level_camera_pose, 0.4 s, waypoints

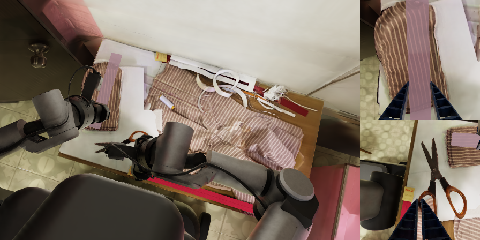R -130 904 34, -43 90 -1, 11 6 99, 5. L -261 956 197, 9 94 32, 97 -1 -25, 36. Camera 1006, 0 99 16, 100 0 0
R467726259457590499511506599005 L435739299509594532597499475036

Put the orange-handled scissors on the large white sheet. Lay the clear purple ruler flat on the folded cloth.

R467726259457590499511506599000 L433742300507594532598500479000
